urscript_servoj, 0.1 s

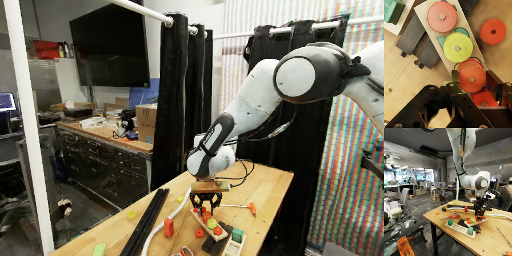R joints 0 38 -4 -110 6 144 34, 594 -31 57, -10 3 -99, 67 74 -4, 35. Camera 136 468 606, 71 -65 -25, -68 -74 -1
servoj([0.0055, 0.6698, -0.0633, -1.9227, 0.1093, 2.5064, 0.5942])
rq_move(144)

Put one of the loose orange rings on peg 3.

servoj([0.0052, 0.6729, -0.0616, -1.9182, 0.1109, 2.5135, 0.5939])
rq_move(254)
